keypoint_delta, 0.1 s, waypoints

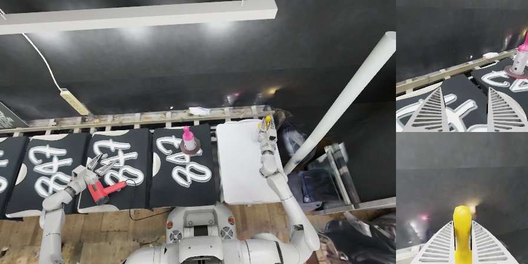R 396 1063 601, 19 22 96, 98 1 -20, 30. L -551 1111 379, 41 42 81, 89 0 -45, 85. Camera 1316, -2 90 44, 100 2 0

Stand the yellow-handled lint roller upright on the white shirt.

R499503499530501494471500506 L500499500504501498496501502
